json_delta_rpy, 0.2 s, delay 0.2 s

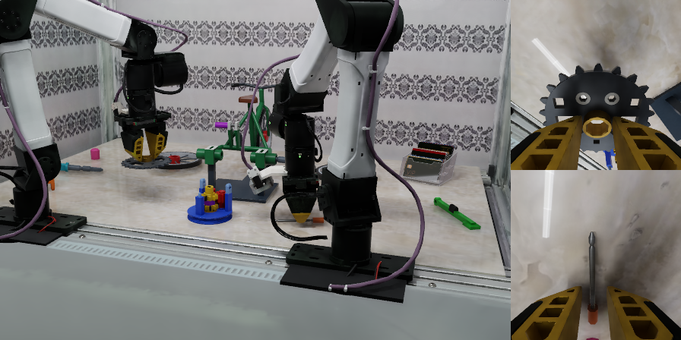R 174 -181 17, 2 -4 -100, 96 28 0, 21. L 195 162 104, 3 -2 -100, 81 -59 4, 25. Camera -865 -412 398, 92 29 -27, 30 -95 1

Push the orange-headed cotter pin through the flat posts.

{"right": {"position": {"x": 0.1, "y": -0.6, "z": -0.1}, "rotation": {"roll": -0.1, "pitch": -0.1, "yaw": 0.0}, "grip": 0.19}, "left": {"position": {"x": -11.2, "y": -41.2, "z": 4.1}, "rotation": {"roll": 0.0, "pitch": 0.0, "yaw": -16.7}, "grip": 0.00}}
